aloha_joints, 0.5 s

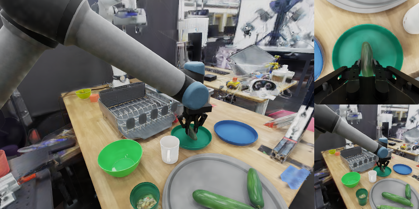R joints -196 -43 79 -126 -90 102, 737 -68 42, 0 -1 -100, -89 46 -1, 26. Camera 296 -450 448, 51 75 -42, 81 -58 -5
[-3.415, -0.755, 1.383, -2.205, -1.572, 1.781, 0.31]

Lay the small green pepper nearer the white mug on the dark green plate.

[-3.415, -0.740, 1.385, -2.214, -1.572, 1.781, 0.31]
